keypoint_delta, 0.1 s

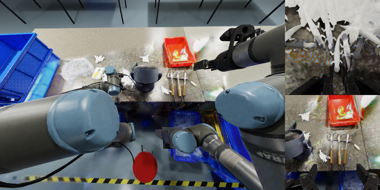R 315 343 286, 2 89 46, 100 -1 -2, 87. L -221 738 344, 0 100 0, 100 0 -2, 21. Camera 758, -1 93 37, 100 1 0

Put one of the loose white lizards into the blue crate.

L500503500495499500504499500
